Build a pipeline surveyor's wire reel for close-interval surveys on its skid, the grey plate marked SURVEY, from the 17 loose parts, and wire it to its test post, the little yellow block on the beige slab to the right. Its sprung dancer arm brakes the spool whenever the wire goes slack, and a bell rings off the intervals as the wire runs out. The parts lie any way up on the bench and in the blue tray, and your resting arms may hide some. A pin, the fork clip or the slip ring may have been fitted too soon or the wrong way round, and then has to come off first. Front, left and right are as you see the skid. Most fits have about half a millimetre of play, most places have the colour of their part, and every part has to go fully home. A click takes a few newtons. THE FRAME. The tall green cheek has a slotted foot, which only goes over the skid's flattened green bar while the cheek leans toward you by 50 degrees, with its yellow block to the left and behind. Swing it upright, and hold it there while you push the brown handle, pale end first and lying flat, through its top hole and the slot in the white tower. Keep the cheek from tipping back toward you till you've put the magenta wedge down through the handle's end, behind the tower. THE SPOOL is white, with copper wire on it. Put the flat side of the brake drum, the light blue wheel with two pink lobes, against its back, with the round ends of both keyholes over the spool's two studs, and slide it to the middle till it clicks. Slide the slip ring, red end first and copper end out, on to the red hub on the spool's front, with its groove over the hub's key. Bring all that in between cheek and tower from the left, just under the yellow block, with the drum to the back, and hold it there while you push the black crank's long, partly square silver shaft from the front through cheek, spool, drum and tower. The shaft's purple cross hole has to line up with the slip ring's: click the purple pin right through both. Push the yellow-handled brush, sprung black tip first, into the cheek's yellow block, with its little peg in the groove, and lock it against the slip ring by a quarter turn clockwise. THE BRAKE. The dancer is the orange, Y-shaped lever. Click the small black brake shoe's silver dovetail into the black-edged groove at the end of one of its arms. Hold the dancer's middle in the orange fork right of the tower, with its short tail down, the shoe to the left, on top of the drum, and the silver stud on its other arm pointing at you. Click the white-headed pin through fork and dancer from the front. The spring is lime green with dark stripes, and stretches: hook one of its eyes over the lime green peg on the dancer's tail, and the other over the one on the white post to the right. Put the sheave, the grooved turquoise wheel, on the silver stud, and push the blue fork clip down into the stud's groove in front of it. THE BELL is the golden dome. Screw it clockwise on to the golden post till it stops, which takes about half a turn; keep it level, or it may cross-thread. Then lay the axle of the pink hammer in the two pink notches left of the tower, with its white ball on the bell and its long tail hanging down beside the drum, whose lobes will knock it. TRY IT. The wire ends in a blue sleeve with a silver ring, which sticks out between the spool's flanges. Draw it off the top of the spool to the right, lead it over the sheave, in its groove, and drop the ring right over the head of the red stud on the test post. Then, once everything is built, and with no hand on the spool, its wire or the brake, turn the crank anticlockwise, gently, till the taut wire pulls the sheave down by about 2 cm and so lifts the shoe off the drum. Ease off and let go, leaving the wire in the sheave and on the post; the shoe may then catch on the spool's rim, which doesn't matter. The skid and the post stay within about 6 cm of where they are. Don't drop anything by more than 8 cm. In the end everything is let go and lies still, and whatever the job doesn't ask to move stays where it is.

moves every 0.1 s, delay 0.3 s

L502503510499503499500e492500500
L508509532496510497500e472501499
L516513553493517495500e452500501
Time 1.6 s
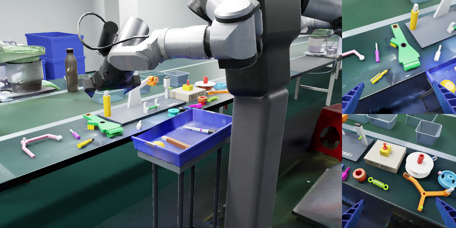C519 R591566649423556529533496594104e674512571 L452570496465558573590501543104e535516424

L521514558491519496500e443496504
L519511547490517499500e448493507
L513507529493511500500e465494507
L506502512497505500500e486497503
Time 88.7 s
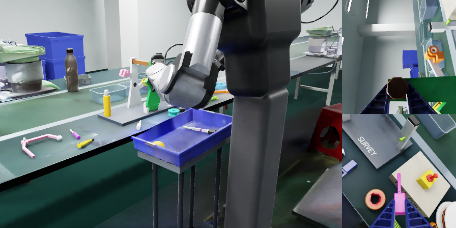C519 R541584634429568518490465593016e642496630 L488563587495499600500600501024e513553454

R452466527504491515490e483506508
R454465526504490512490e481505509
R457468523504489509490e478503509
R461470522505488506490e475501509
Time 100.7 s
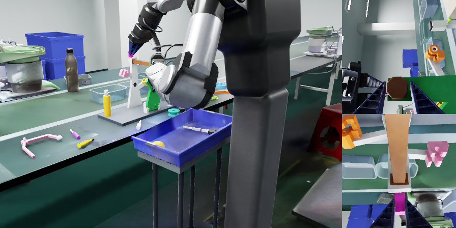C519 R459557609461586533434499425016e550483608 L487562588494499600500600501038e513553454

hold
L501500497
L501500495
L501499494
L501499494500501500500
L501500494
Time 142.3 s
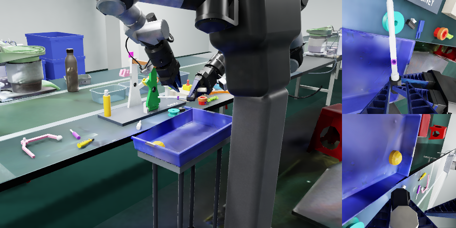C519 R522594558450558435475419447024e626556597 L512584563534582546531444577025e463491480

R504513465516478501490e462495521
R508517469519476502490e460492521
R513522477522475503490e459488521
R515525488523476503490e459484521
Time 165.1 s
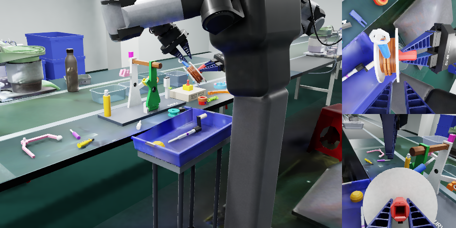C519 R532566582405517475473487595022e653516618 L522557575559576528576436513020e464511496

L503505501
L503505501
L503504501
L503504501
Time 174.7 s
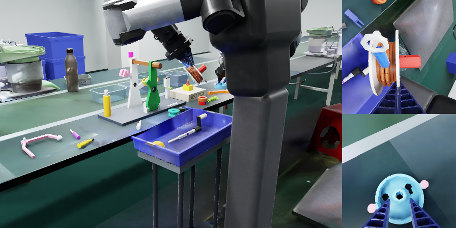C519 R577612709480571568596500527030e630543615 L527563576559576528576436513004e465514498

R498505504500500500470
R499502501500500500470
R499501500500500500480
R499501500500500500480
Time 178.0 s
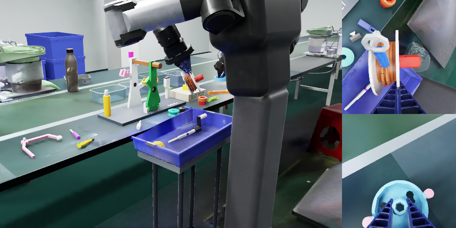C519 R576604712480571568596500527021e631540617 L523572577547583529588453492004e466516500

L500517510516523521496e503507505
L503512511516524521496e504508506
L507506513516524519496e504508506
L509502513516522518496e504507505
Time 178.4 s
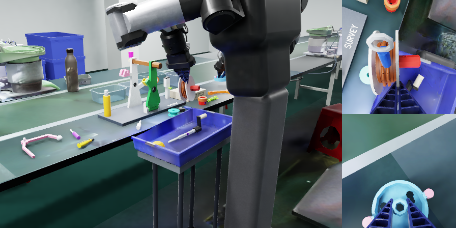C519 R576604712480571568596500527021e631540617 L520582581529588537590488457004e467518502

L512499513515521516496e503506505
L514496511514520514496e503506505
L513494510512516513496e503505504
L513494507510513510496e503505504
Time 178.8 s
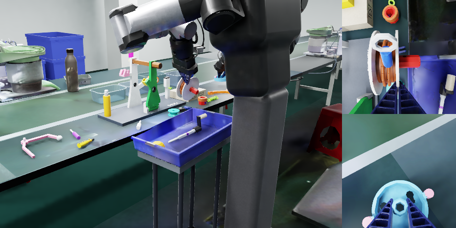C519 R576604712480571568596500527021e631540617 L522584587518585550569526432004e469521504

L511494505508510507496e502503503
L507497503504506504496e501502501
L504499501501503502496e501502502
hold
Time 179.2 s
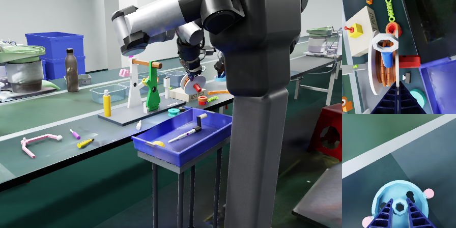C519 R576604712480571568596500527021e631540617 L526580592516577561545550426004e470523506

hold
hold
hold
hold
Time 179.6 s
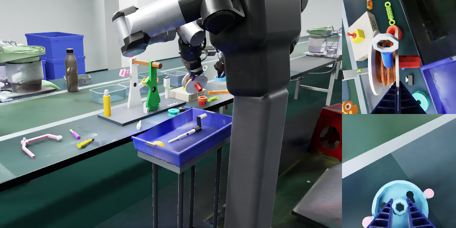C519 R576604712480571568596500527021e631540618 L527580592516577562542551425004e470523506

hold
R498498499e500498502
R491494496497498501490e500494505
R482490489494495502490e500489510
R474483484492493502490e501484513
R470481477490490501490e501479516
R469478470489488501490e502476516
R473478463488488500490e503474515
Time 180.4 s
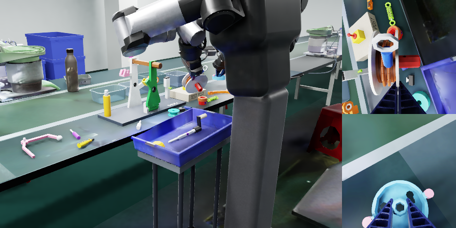C519 R570600708476576561595505532021e632535621 L527580592516577562542551425004e470523506

R477479458487487499490e503473514
R482480456487486498490e503474513
R488482457488488498490e502476510
R493485461489490498490e502479508
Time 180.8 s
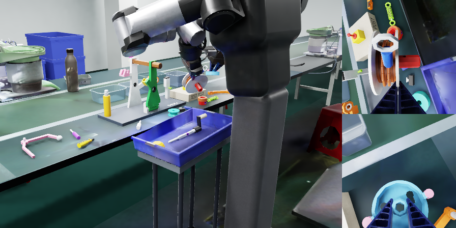C519 R560593695467584543589512544021e633527626 L527580592516577562542551425004e470523506

R498489470492492497490e501484506
R499493482495495498490e500490503
R499497492498497499490e500496501
hold
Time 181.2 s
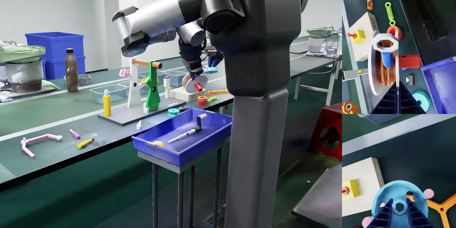C519 R556586678464591523582519555021e634518630 L527580592516577562542551425004e470523506

hold
hold
hold
R495501494498499501490e498501501
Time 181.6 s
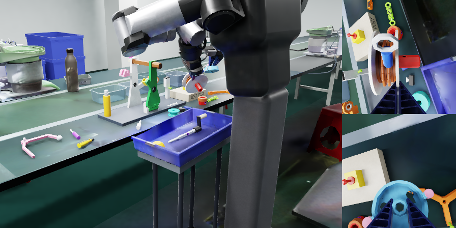C519 R556585675465592519580519557021e633515631 L527580592516577562542551425004e470523506

R484505479494496501490e491502503
R471509459488491502490e482503506
R461509442483487502490e474502509
R458505431480485501490e467500510
R459499425479483501490e462498510
R464493426480482500490e461494509
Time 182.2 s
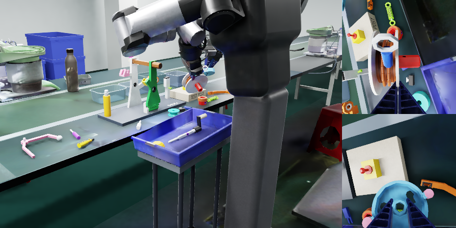C519 R545587659462592499572531562021e627516633 L527580592516577562542551425004e470523506

R471488432482483498490e460491508
R479485441485485498490e464489506
R485485453489488498490e470488504
R491489467492491497490e476489502
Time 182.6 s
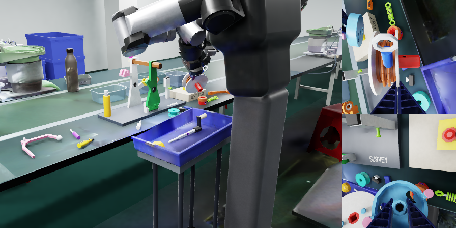C519 R531585631465587466558548566021e614514637 L527580592516577562542551425004e470523506

R495493481495494498490e485493501
R498498494e495497500
hold
hold
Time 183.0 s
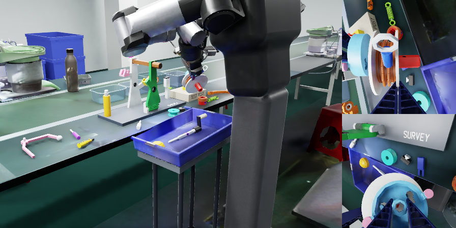C519 R526580612475581448548557566021e602510638 L527580592516577562542551425004e470523506

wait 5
R501500498
R501501497
R502502498501501500490
R503502498
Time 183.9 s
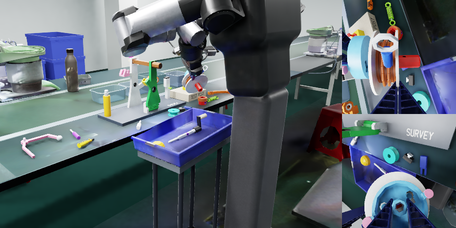C519 R526579612476581447548558566021e601510638 L527580592516577562542551425004e470523506

R503502498
R502502498e503492502
R502503498e502491502
R503502498
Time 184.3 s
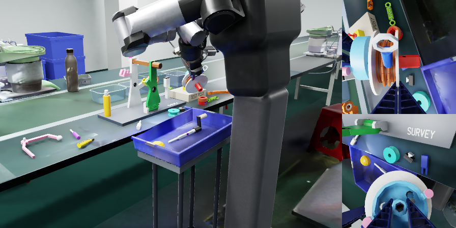C519 R526580611475582448548557567021e602509638 L527580592516577562542551425004e470523506

R503502497
R502502497
R501502498
hold
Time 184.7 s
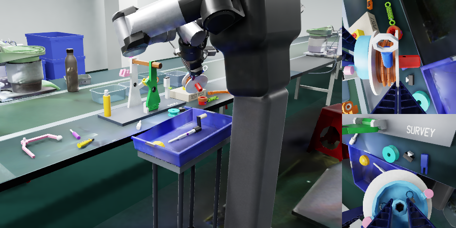C519 R527581610475582448548557567021e603507639 L527580592516577562542551425004e470523506

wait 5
R499500500
R498501499
R497501499
R497501499
R498501499
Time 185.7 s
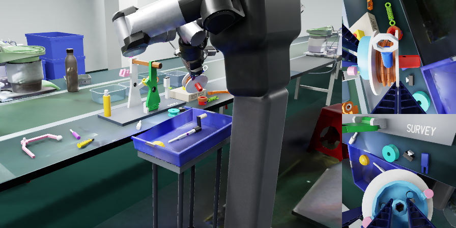C519 R527581609475582448548557566021e603507639 L528580592516577562542551425004e470523506

R497501499
R497501499
R496501499
R496501498
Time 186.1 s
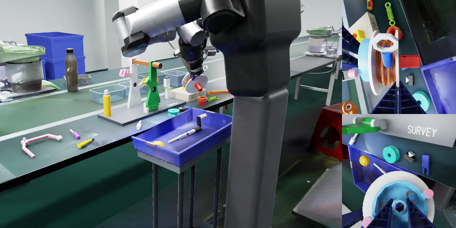C519 R526582609475582448548557566021e602508639 L527580592516577562542551425004e470523506

R497501499e497494501
Re499494501
hold
hold
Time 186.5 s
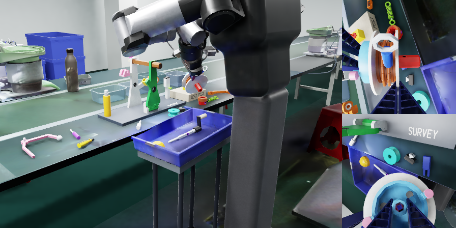C519 R525582609475582448548557566021e601508638 L527580592516577562542551425004e470523506

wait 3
R500500500500500501514
R500500500500500501510
R500500500500500500507
hold
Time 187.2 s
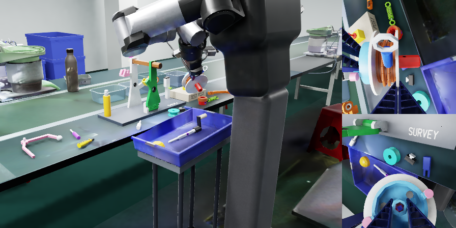C519 R525582609475582448548557567022e600507639 L527580592516577562542551425004e470523506

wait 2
R502495502
R503490505
R504487508
R502491508
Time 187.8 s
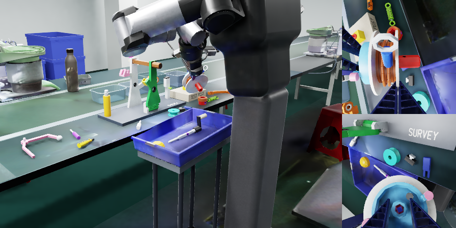C519 R525582609475582448548557566030e601507639 L528580592516577562542551425004e470523506

R500496505
R499498503
R500499503
R500499503
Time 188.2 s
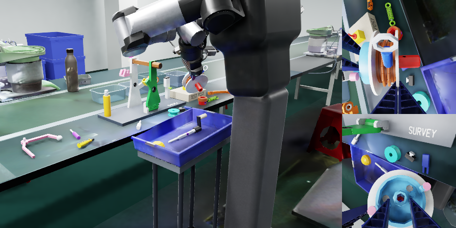C519 R526579610475582448548557566030e602505639 L528580592516577562542551425004e470523506

R500500503
R499500502
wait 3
L500501498499501500496e499499499
L500501496497503500496e498495501
L499500493494505501496e497490503
L499498491492507501496e496486505
L500496489491509501496e495483505
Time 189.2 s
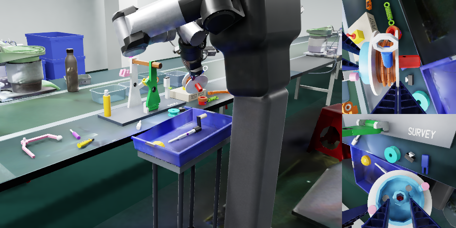C519 R526578611475582448548557567030e602505639 L528581591517579559540549423004e470522506

L501493490492509500496e495482505
L502491491494508499496e496483504
L502491493495506499496e497487503
L502493496497504499496e499492502
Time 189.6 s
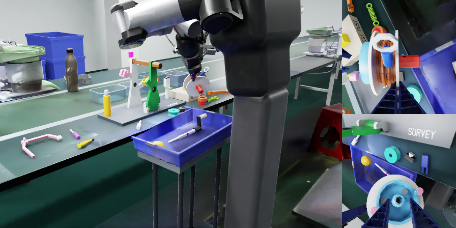C519 R526578611475582448548557567030e602505639 L528580586523586546529539413004e468516508

L501497499e499497501
hold
hold
hold
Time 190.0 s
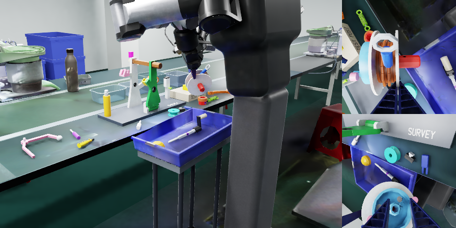C519 R526578611475582448548557567030e602505639 L529577584527587540524535409004e467512509

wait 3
L496501499501498500496e499500495
L484503498505494500496e495501481
L474505494509490500496e493502464
L471505487510488500496e494502454
L476502482509489500496e496500453
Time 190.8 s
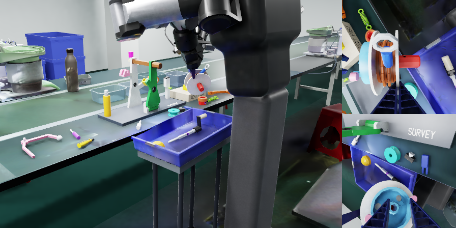C519 R526578611475582448548557567030e602505639 L527577584526586543526537411004e467512506

L484500481508492499496e499497459
L493499486505496499496e500497473
L499500492e500499489
L502499498
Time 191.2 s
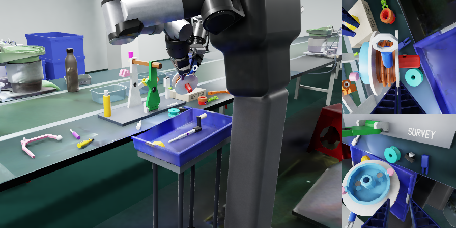C519 R526578611475582448548557567030e602505639 L514577579516578561541551424004e464512489

hold
hold
hold
hold
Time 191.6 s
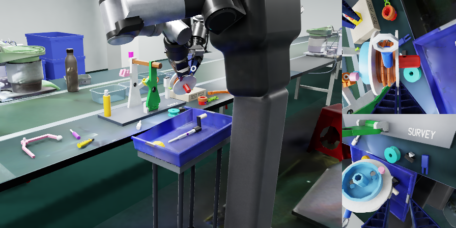C519 R526578611475582448548557567030e602505639 L514578577516577561542551425004e464510484

hold
L497498502e498492501
L488492505e495474503
L479486507e495460502
L479486507e497466501
L489493504e499485500
L497499501
hold
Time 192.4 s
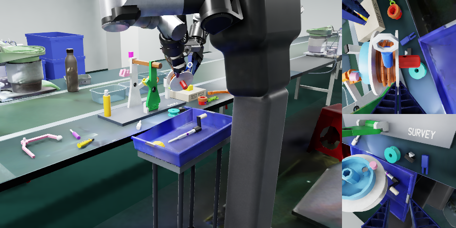C519 R526578611475582448548557567030e602505639 L509574579516577562542551425004e463502485

hold
hold
R503495504501499501500e503496501
R509483512503494505500e511486502
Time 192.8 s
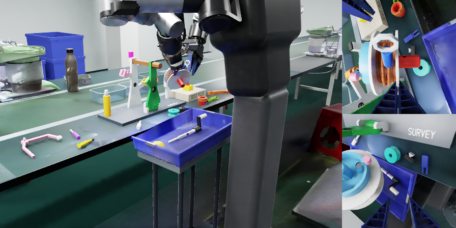C519 R526578611475582448548557567030e603503639 L507572580516577562542551425004e463499485

R516469519505489510500e520474503
R521462522507487512500e527467501
R524461520508487512500e530467499
R521466514506488511500e526473497
R515478507504492507500e517483497
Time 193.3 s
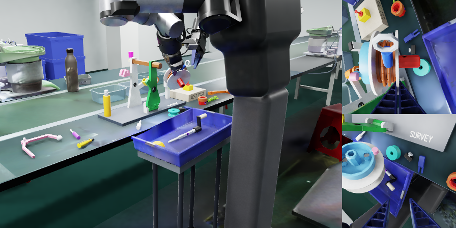C519 R531567618471582450531557576030e609496640 L507572580516577562542551425004e463499485

R507492502502497502500e507493498
R502499499
hold
R502501498
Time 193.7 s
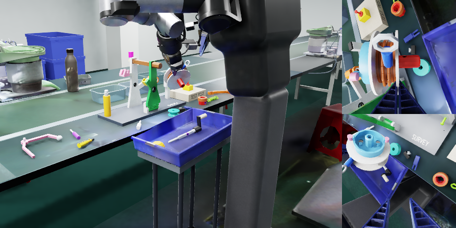C519 R537557623467582452516554582030e617488639 L507572580516577562542551425004e463499485

R501501498
hold
hold
hold
R500501500e499501500
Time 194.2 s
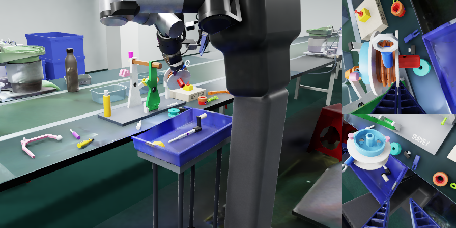C519 R537557622468582452515554582030e617488639 L507572580516577562542551425004e463499485

R499504500500497502500e499504501
R498508501501493504500e498509501
R497513501502491506500e498513501
R495516501503489508500e499517501
R495519502504487510500e500521501
R495521501503486512500e501524500
R496524502503486513500e502526498
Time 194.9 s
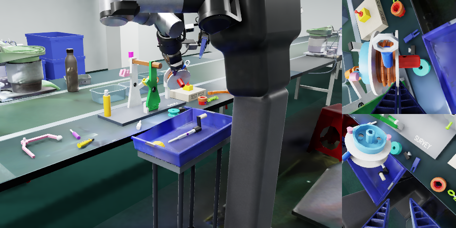C519 R536562623467580450499552585030e616493639 L507572580516577562542551425004e463499485

R497527503504486514500e504529497
R498528504505487514500e506531495
R500529504505488514500e508532493
R502530505505488515500e509532491
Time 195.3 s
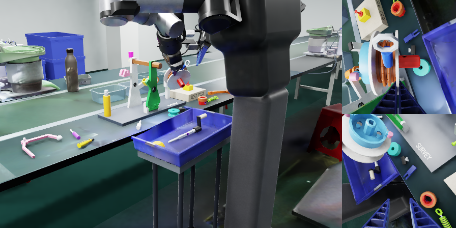C519 R534571623465577448473545585030e616502639 L507572580516577562542551425004e463499485

R505531507505490514500e511531489
R508531508506492513500e513529487
R511530508506493512500e515528486
R514529508506494511500e515525485
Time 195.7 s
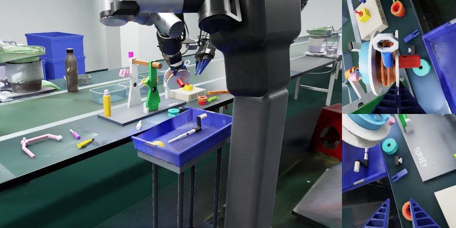C519 R535585625458573446446528579030e620516635 L507572580516577562542551425004e463499485

R516528508506495509500e515522484
R517526508505497507500e514519485
R517522506504498506500e513516486
R516519506504498504500e511512488
